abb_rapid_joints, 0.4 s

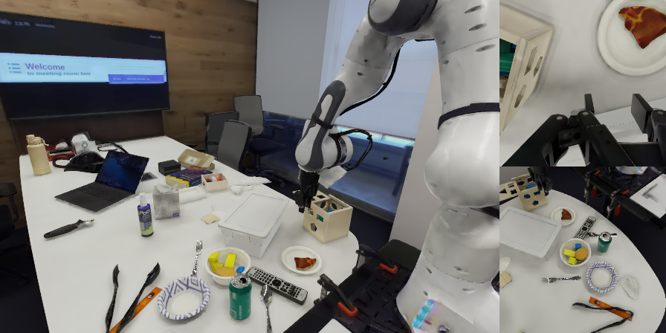R joints -15 21 -4 -142 -5 168 -21, 467 -160 189, 7 -6 -100, -12 99 -7, 43. Camera -35 572 662, 70 -62 -34, -66 -75 2
MoveAbsJ [-14.8,20.9,-4.3,-142.0,-5.5,168.2,-21.4], vmax, fine, tool0;
g_MoveTo 42.6;

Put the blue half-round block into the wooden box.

MoveAbsJ [-13.5,20.4,0.3,-142.3,-6.4,165.8,-24.8], vmax, fine, tool0;
g_MoveTo 42.4;
